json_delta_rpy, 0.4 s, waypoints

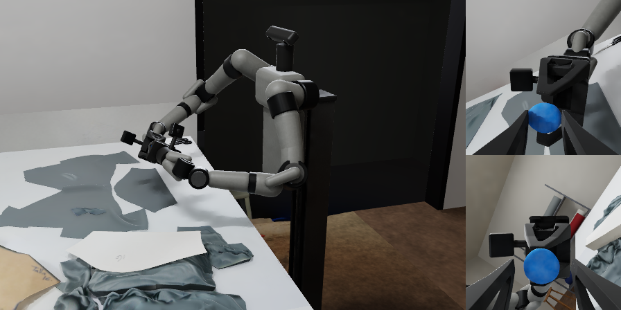R 504 -25 204, 17 93 32, 48 20 -85, 53. L 500 -5 211, 9 -100 0, -86 -8 -50, 31. Base. Camera 896 1673 806, -35 -87 -34, -93 37 0

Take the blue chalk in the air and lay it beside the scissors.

{"right": {"position": {"x": 0.5, "y": 5.9, "z": 2.5}, "grip": 0.59}, "left": {"position": {"x": -0.1, "y": -0.2, "z": 0.0}, "rotation": {"roll": 0.1, "pitch": 0.0, "yaw": 0.0}, "grip": 0.30}}
